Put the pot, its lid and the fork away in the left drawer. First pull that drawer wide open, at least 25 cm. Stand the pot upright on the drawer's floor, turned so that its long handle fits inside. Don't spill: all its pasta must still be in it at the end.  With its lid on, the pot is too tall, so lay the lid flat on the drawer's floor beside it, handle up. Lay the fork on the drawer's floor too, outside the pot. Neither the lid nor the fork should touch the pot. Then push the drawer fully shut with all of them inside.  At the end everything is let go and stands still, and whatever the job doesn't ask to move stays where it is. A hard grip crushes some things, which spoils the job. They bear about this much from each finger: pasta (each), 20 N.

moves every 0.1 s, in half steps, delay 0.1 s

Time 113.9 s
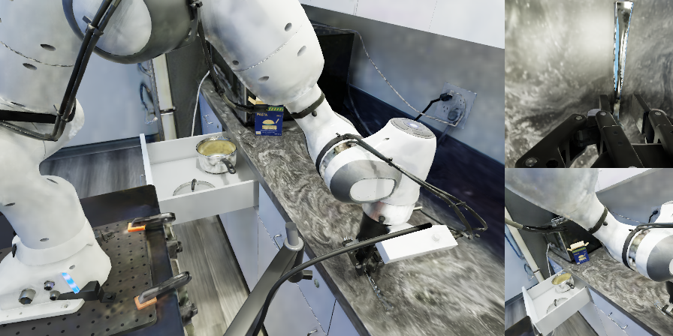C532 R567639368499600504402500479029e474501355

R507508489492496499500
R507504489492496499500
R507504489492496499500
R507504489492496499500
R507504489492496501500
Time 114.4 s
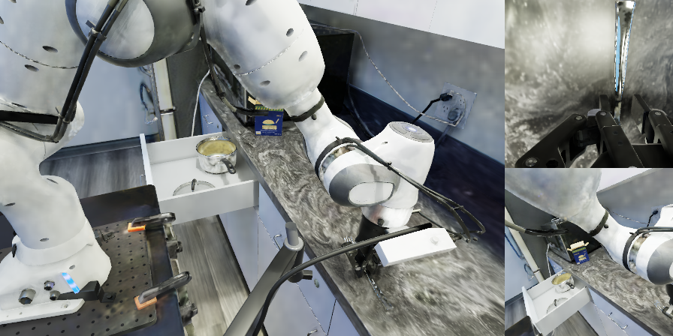C532 R568639367500600503402501478029e475502355

R505504491494496501500
R504504496
R502504496496500500472
R500504498498502502472
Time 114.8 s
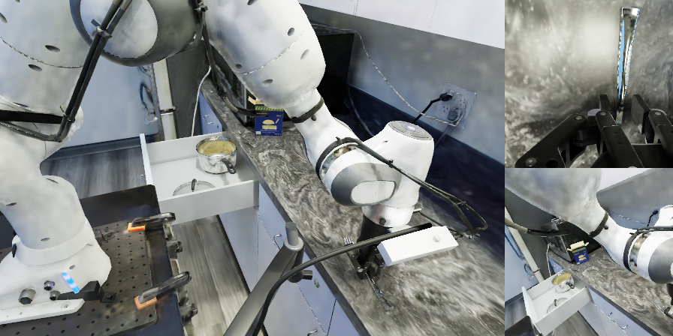C532 R569640367500600500403500476026e475502356

R498504498498502502474
R496504498500502502484
R496504500500502502493
R494504501500502502493
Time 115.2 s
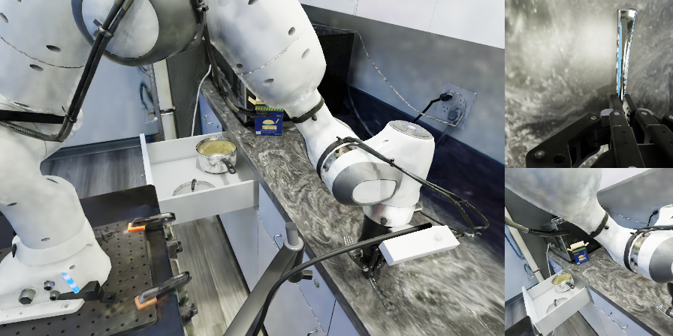C532 R569639366500600500403500476008e475502356

R494484501500502502493
R494464501
R496438500
R498414502
R496420504
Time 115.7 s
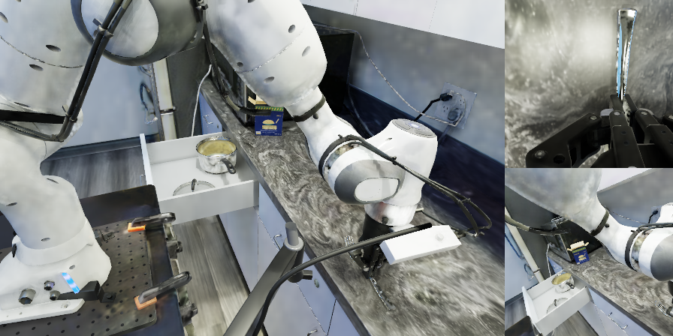C532 R569637366499600499403499476008e475501357

R493434507
R489456507
R487470508
R485480508
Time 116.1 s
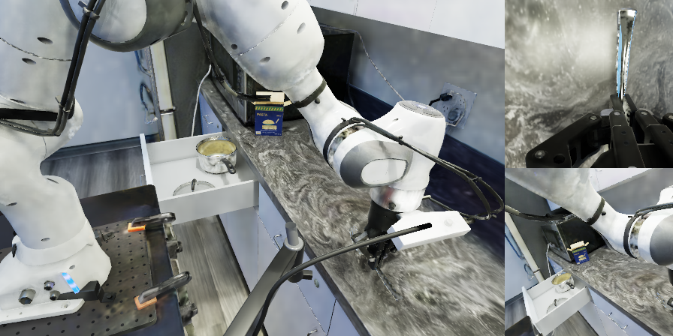C532 R570630366500600498403499476008e472498357

R487486506
R488492503
R494496501
hold
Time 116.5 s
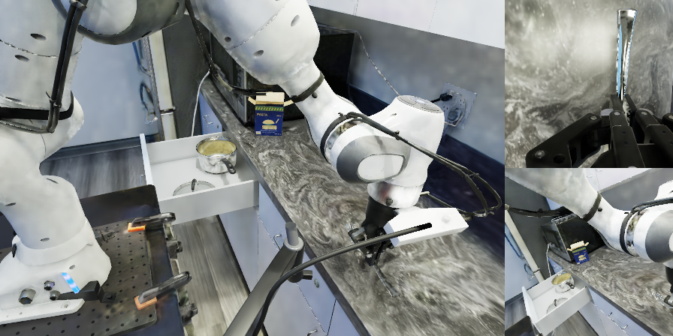C532 R568629366499600500403499477008e471497357

hold
R504502502
R504502502
R504502500
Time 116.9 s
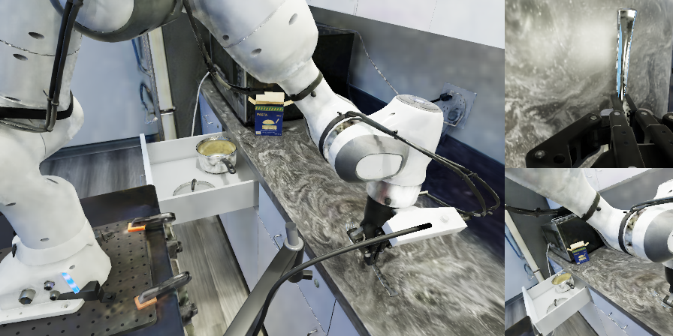C532 R568628366499600500403499477008e470496357

R504502500
R504502500
R504502500
R504502500
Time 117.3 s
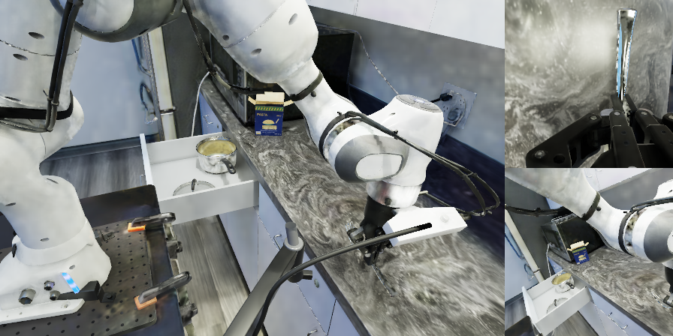C532 R568628366499600500403499476008e470496357

R504502500
R497502510
R488502519
R467502542
R451502560
R438498572
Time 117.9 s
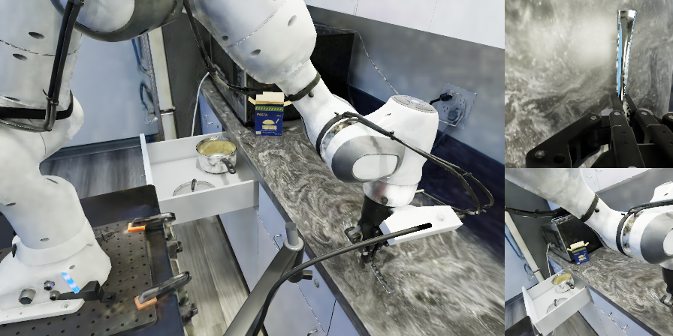C532 R566630370499600501403500475008e470495358

R430494578498506500493
R427490579496508498493
R428490575496508498493
R428490573496508498493
